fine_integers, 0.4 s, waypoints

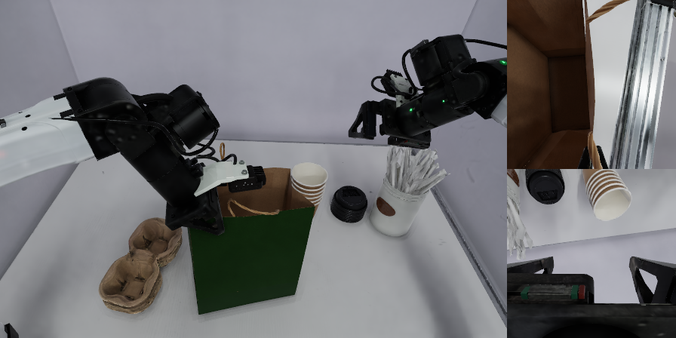R 385 -231 309, 55 32 -77, -16 95 28, 93. L 177 66 267, 0 -47 -88, -98 -18 10, 2. Camera -149 14 676, 75 -1 -66, 2 -100 3
38467,-23055,30861,-956,24957,4189,9260,17652,6576,26660,21156,-17205,4323,232

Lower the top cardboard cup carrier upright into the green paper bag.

38470,-23053,30880,-957,24951,4191,9260,17908,6167,24875,21175,-17133,5134,24
